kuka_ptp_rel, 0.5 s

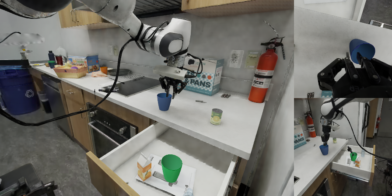R joints -6 39 2 -78 11 125 -21, 766 -27 280, 15 16 -98, -19 97 13, 28. Camera 162 -385 537, 71 61 -37, 65 -76 0

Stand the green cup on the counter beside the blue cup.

PTP_REL {A1 -3.55, A2 -7.61, A3 0.11, A4 -13.27, A5 1.25, A6 5.17, A7 -3.01}
GRIP(28.5)
